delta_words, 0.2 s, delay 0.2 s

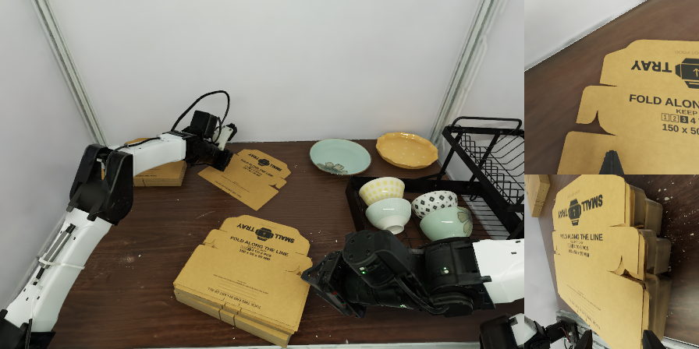R 85 537 322, -61 65 45, 62 75 -25, 39. L -130 620 808, 32 71 63, 83 11 -54, 0. Camera 654, -1 65 76, 100 2 0

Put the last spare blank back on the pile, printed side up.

R left 1 tipaway 0 open 1 L right 1 down 15 near 7 tipnear 1 cw 1 tipright 1
